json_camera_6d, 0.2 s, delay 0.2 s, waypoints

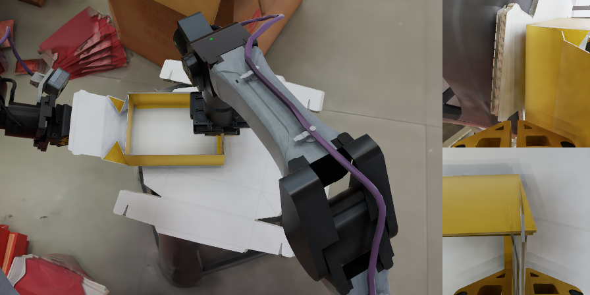R 2 -32 729, 1 35 94, 100 -2 0, 3. L -234 -33 721, 88 11 46, 47 -32 -82, 0. Camera 700, 0 -34 -94
{"right": {"position": [0.002, -0.032, 0.729], "rotation": [-0.017, -0.936, 0.351, 1.000, -0.020, -0.005], "gripper": 0.003}, "left": {"position": [-0.234, -0.033, 0.721], "rotation": [-0.058, -0.941, 0.334, 0.468, -0.321, -0.823], "gripper": 0.000}}

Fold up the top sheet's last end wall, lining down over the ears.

{"right": {"position": [0.002, -0.031, 0.729], "rotation": [-0.016, -0.935, 0.355, 1.000, -0.023, -0.016], "gripper": 0.000}, "left": {"position": [-0.200, -0.034, 0.714], "rotation": [-0.033, -0.933, 0.357, 0.522, -0.321, -0.790], "gripper": 0.000}}
